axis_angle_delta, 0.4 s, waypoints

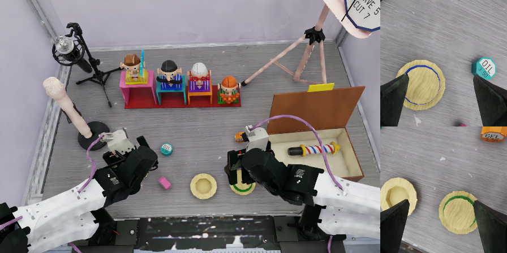R 169 -105 111, 69 38 -62, 33 -92 -20, 81. L 223 210 79, 83 15 -54, 32 -92 23, 80. Camera -167 13 957, 49 3 -87, -2 -100 -4

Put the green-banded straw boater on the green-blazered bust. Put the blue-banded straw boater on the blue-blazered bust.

right position: -0.8 -0.5 -2.9; rotation: -0.63 -0.05 0.78 4.4; gripper: 8.1
left position: 0.0 0.0 0.0; rotation: -0.29 0.81 -0.51 0.1; gripper: 8.1
